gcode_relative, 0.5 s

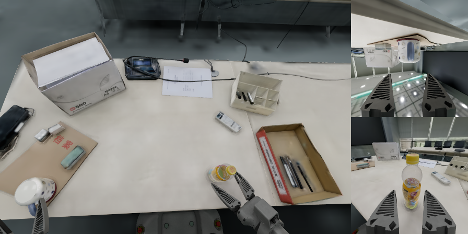R 383 -165 100, 77 40 -50, 45 -89 -1, 97. L 323 560 134, 90 43 7, -43 90 0, 118. Camera 365 63 760, 42 -7 -91, -6 -100 5

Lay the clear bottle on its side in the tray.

T1 G91 G1 X11.8 Y6.0 Z-7.4 A0.0 B0.0 C0.0 S97.1
T2 G91 G1 X0.0 Y0.0 Z0.0 A0.0 B0.0 C0.0 S120.0
